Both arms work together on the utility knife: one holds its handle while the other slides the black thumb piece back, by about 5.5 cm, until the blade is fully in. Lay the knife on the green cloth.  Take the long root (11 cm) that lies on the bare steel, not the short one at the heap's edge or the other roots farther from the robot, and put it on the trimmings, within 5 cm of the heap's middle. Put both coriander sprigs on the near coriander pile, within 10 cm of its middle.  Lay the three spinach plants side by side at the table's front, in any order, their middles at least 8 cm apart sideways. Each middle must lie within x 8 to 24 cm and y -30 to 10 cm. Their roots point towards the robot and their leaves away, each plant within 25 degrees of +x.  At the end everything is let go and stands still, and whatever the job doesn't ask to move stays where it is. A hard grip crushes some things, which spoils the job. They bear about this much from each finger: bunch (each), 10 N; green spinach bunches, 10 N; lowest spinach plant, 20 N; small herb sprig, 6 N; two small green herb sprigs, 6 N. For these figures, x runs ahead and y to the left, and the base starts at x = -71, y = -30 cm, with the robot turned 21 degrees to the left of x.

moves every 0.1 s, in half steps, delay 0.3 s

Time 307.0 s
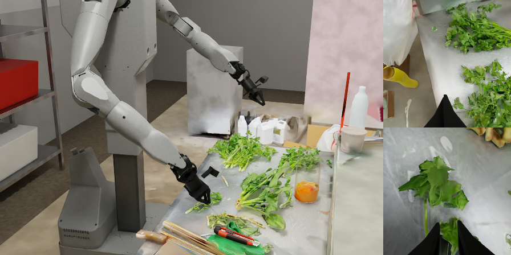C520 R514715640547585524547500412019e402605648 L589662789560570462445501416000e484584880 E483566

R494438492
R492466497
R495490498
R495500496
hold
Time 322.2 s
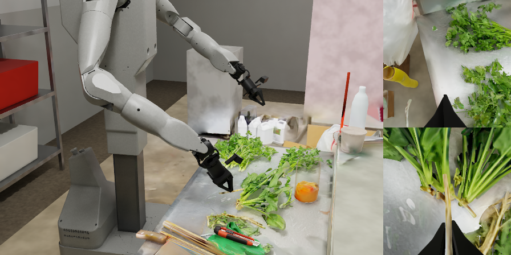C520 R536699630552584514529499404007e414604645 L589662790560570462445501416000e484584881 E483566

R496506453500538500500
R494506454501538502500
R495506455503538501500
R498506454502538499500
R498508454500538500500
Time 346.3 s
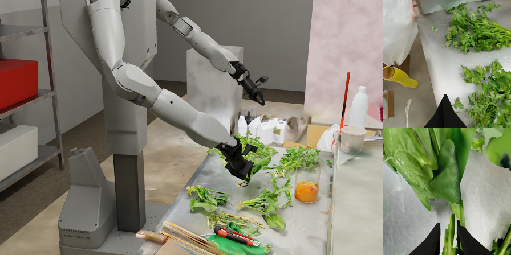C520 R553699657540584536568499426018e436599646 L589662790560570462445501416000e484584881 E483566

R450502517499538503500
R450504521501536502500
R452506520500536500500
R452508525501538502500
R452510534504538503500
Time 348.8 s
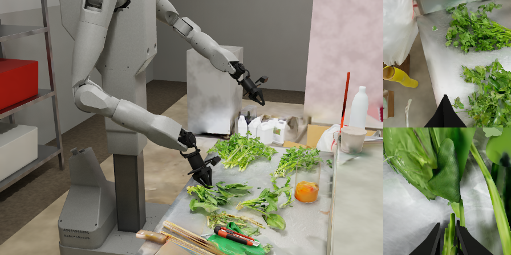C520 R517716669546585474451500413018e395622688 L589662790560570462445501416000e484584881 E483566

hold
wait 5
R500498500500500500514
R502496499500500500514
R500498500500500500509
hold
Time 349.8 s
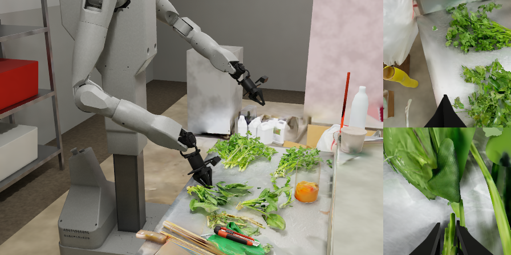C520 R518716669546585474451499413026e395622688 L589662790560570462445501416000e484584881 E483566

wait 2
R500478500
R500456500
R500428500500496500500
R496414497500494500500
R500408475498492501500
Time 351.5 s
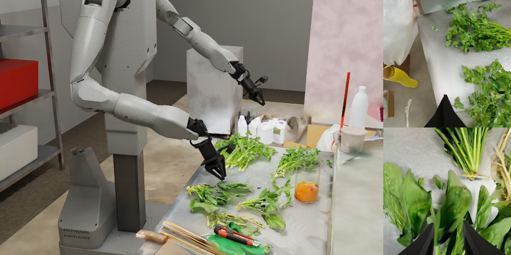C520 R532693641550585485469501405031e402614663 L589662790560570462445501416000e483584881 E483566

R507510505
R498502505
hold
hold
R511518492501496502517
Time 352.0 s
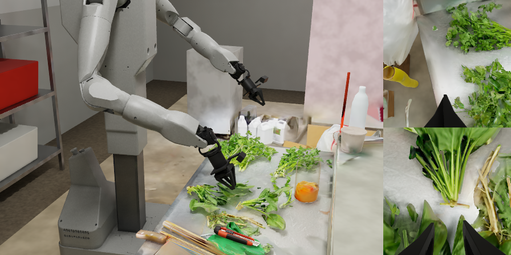C520 R539696633551584483469499405031e411612658 L589662790560570462445501416000e483584881 E483566

R526536484501490502517
R543552471498486501509
R561544461498486496500
R551522464498492496500
R541518474499496498500
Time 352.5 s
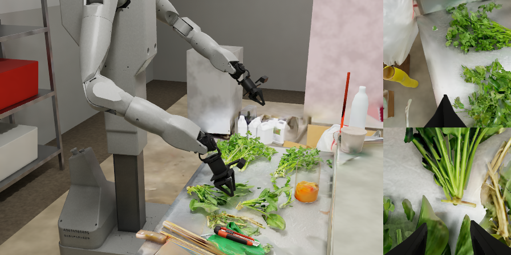C520 R540706633550586488477500403047e417611658 L589662790560570462445501416000e483584881 E483566

R536530488499494498500
R520538494
R513524502
R511506503
R504500500
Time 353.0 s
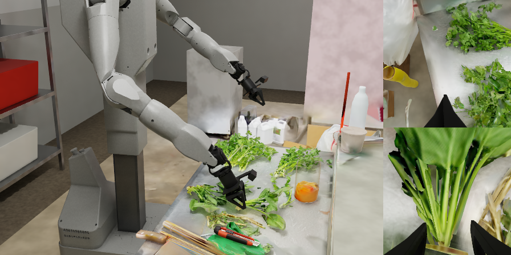C520 R549714626552585490482499402047e432610659 L589662790560570462445501416000e483584881 E483566

R505494497
R506494499
R506494499
R504494498
R503496501
hold
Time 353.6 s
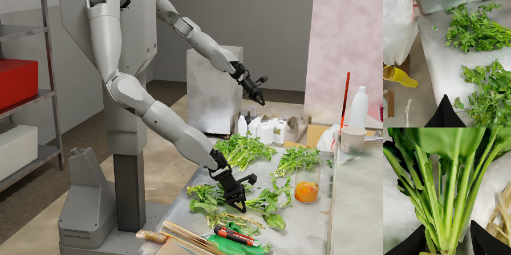C520 R549716627552585490482499402047e435610661 L589662790560570462445501416000e483584881 E483566

hold
R500496500500500500495
R500496500500500500495
R500498500500500500493
R499500498500500500493
R499498498500500500493
R500498500500500500493
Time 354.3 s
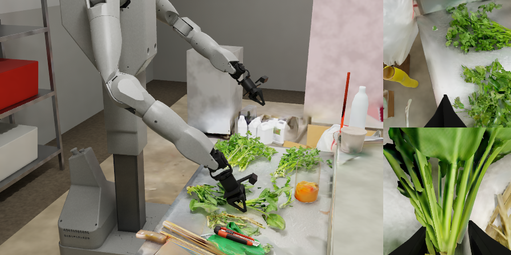C520 R550716627552585490482499402041e435610661 L589662790560570462445501416000e483584881 E483566

R500498500500500500494
hold
hold
hold
hold
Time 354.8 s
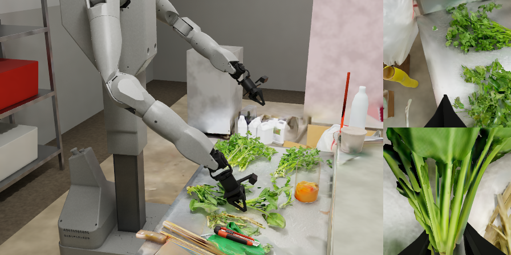C520 R550716627552585490482499402031e434610660 L589662790560570462445501416000e483584881 E483566

R500484500
R500472500
R501438502
R496414488
R492412484
R493420486
R494456497
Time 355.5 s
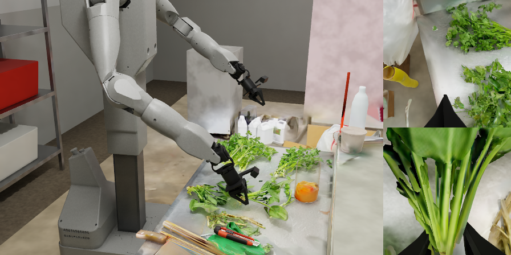C520 R551705630552585491483500401031e430609658 L589662790560570462445501416000e483584881 E483566

R494486501
R495502498
R496502500
R498500501
hold
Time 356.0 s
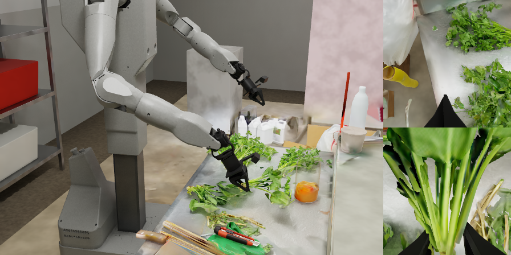C520 R551695627553584490483499401031e423608653 L589662790560570462445501416000e483584881 E483566

hold
R490496523
R482494548500504500500
R467494589503506501500
R459500616503506501500
R456502633504506500500
R454504632504506503500
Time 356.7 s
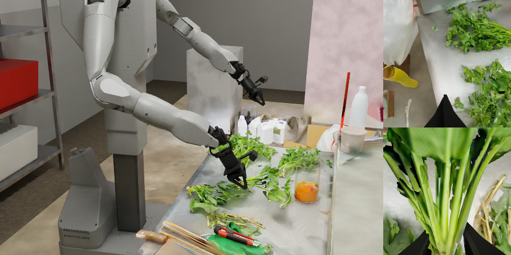C520 R548693633552584487479497402031e419610656 L589662790560570462445501416000e483584881 E483566

R456506631505506502500
R461504624504508498500e457522556
R461506620502508499500e462518556
R462506621502506499500
R463504620504508498500
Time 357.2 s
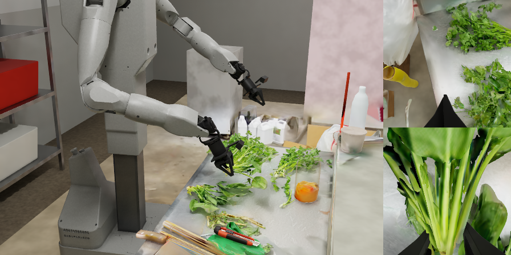C520 R537694663550585484472499404031e406617670 L589662790560570462445501416000e483584881 E483566

R463504623504508498500
R459508625503506501500
R459508625503508501500
R469522602502506499500
R477540582502504499500
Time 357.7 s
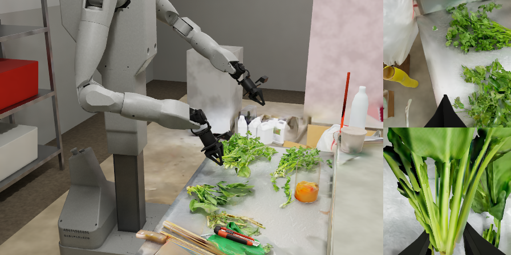C520 R528696691549585481466499406031e398622685 L589662790560570462445501416000e483584881 E483566

R485558541
R496562509
R503556492
R508544494e519502515
R510528497e515502515
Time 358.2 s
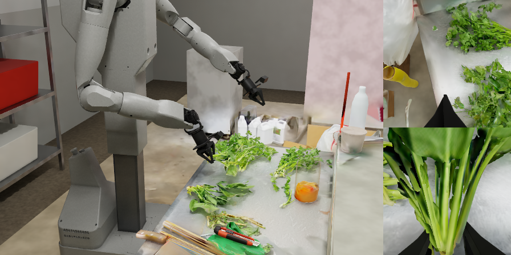C520 R521708709548586481463500407031e396624698 L589662790560570462445501416000e483584881 E483566

R506520508
R506508503
R506498499
R506496499
R504496500
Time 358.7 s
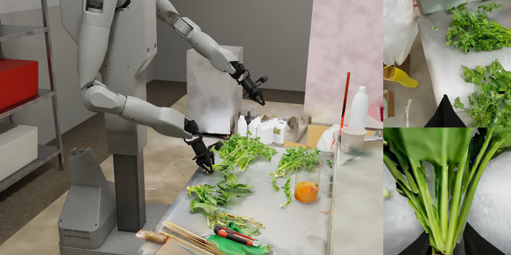C520 R522716707548586480463499407030e398624699 L589662790560570462445501416000e483584881 E483566

R504496498
R504496498
R504496500
R503496501
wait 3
R500498500500500500514
R500498500500500500514
R500498500500500500508
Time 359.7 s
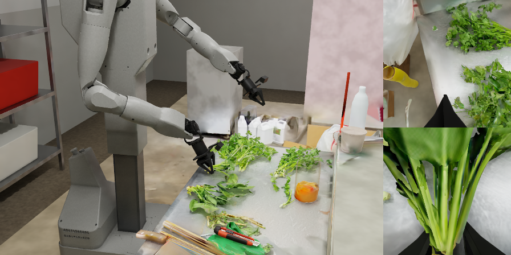C520 R522716707548585480463499407030e399624699 L589662790560570462445501416000e483584881 E483566

hold
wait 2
R490482503
R480464508
R481436507499496498500
R475426504499494498500
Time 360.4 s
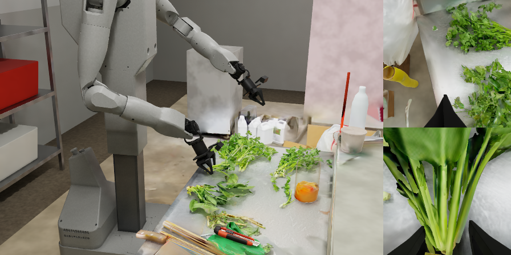C520 R523714708549585480463500407043e397624699 L589662790560570462445501416000e483584881 E483566

R479410490498490496500
R483400484498488496500
R473406465498488496500e446480456
R459418447498488496500e436472443
R441442429498488496500
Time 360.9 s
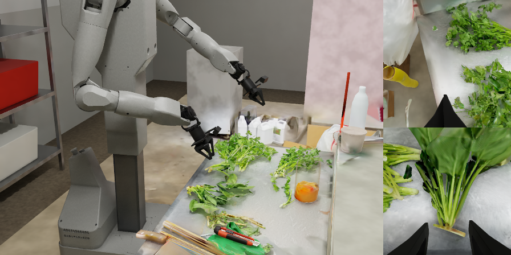C520 R520694710553583484470501405043e388622694 L589662790560570462445501416000e483584881 E483566

R428460418496488497500
R425466408495488498500
R427466412496486497500
R432464416496486497500
R429464415497488499500
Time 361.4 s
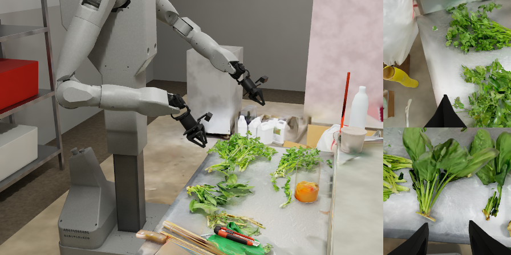C520 R509678694559580488479501402043e374613678 L589662790560570462445501416000e483584881 E483566

R428464418497488499500e442406397
R429466420496486497500e446398400
R438470429497486499500e454404416
R441476438498490501500e460414435
R462490470498494501500
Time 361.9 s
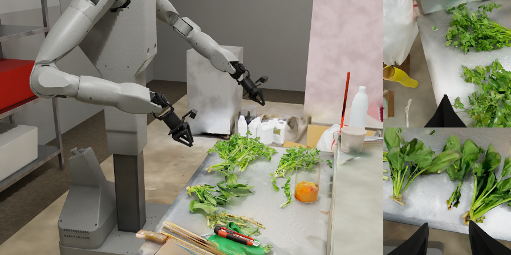C520 R494667673564577494491500400043e359596656 L589662790560570462445501416000e483584881 E483566

R482500496
R493502508
hold
hold
hold
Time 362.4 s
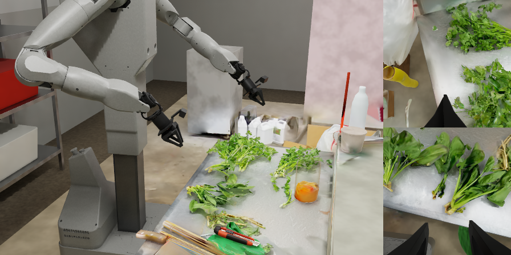C520 R488665666564577496494499400043e354585647 L589662790560570462445501416000e483584881 E483566

hold
hold
hold
hold
hold
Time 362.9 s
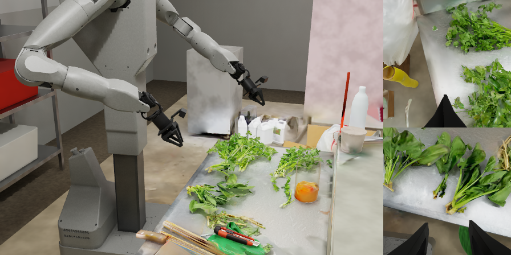C520 R488665667564577496494499400043e354585647 L589662790560570462445501416000e483584881 E483566

hold
hold
hold
hold
hold
